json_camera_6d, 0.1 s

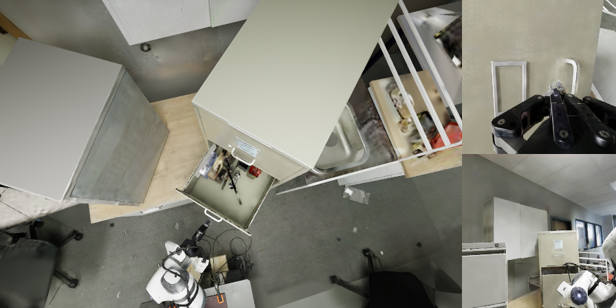R -102 309 1058, 53 -59 62, -25 59 77, 0. Camera 1385, 1 -23 -97
{"arm": {"position": [-0.102, 0.309, 1.058], "rotation": [0.814, 0.556, -0.167, -0.245, 0.590, 0.769], "gripper": 0.000}}

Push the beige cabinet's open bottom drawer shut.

{"arm": {"position": [-0.089, 0.286, 1.065], "rotation": [0.815, 0.555, -0.168, -0.248, 0.596, 0.763], "gripper": 0.000}}
